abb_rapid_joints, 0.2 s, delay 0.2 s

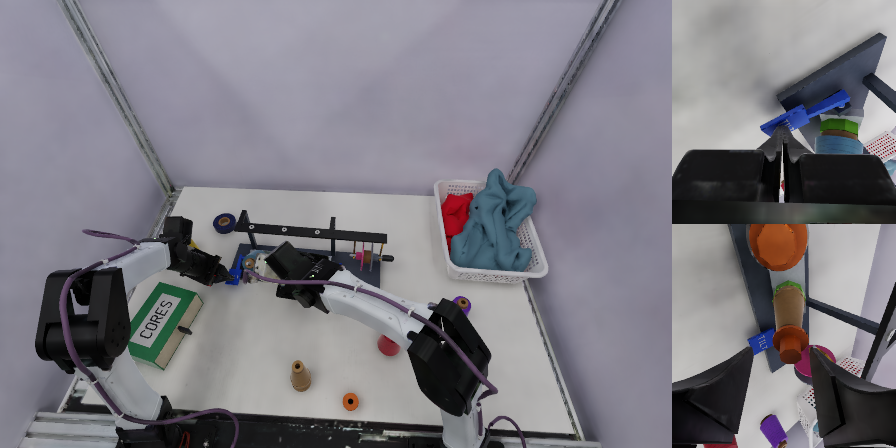R joints 53 111 89 -32 23 -39, 354 17 128, 64 19 -75, 77 -16 62, 59. L joints 5 105 65 -30 16 -63, 387 265 40, 36 -24 -90, 84 -35 42, 0. Camera -73 -54 849, 63 3 -77, 5 -100 0
T_ROB_R: MoveAbsJ [53.2,111.2,88.6,-32.3,23.0,-38.7], vmax, fine, tool0;
T_ROB_R: g_MoveTo 59.0;
T_ROB_L: MoveAbsJ [5.5,105.0,65.2,-29.9,15.9,-63.4], vmax, fine, tool0;
T_ROB_L: g_MoveTo 0.0;

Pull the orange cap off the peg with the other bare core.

T_ROB_R: MoveAbsJ [52.8,111.6,89.0,-30.0,22.9,-39.0], vmax, fine, tool0;
T_ROB_R: g_MoveTo 59.6;
